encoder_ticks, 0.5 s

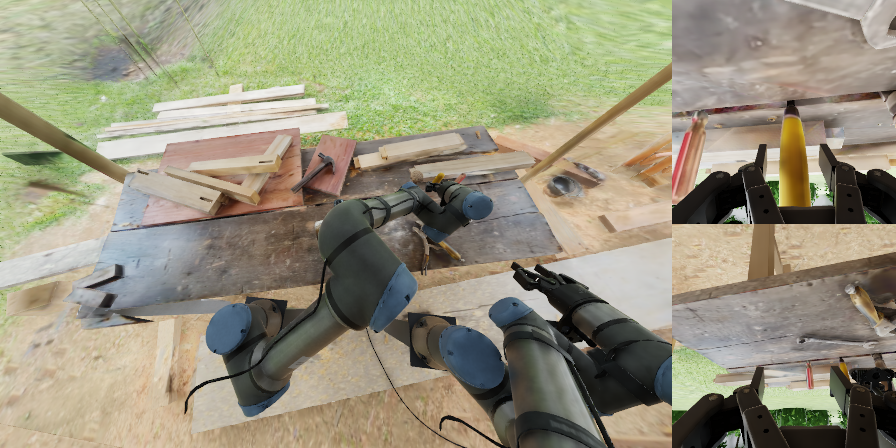R joints -134 -64 -158 -10 120 -214, 234 -531 167, 73 0 -68, 2 100 1, 60. L joints -139 -147 -66 -22 125 140, 600 -355 65, 74 2 -67, -3 100 0, 49. Camera 74 -7 764, 40 9 -91, 9 -99 -6
519,1314,252,1931,3418,-382,60,468,380,1292,1798,3466,3639,49

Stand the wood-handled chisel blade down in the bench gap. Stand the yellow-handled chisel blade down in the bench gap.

519,1314,252,1931,3418,-382,60,416,479,1224,1736,3495,3585,48
